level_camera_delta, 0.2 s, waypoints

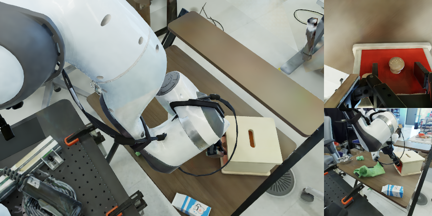R 185 726 333, 51 86 -2, 5 0 100, 58. Camera 791, 0 84 54, 100 0 0

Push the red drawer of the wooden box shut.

R495496500499500500510
